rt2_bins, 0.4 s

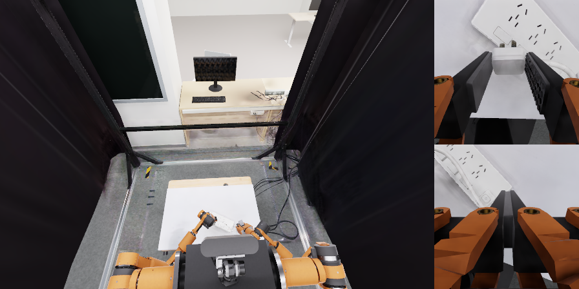R 332 -130 147, 44 17 -88, 34 -94 -1, 0. L 380 59 99, 14 -19 -97, 17 -96 21, 34. Camera -52 39 1511, 65 -3 -76, -5 -100 0

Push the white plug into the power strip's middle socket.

0 167 144 93 128 128 169 255 143 100 143 113 176 191 255
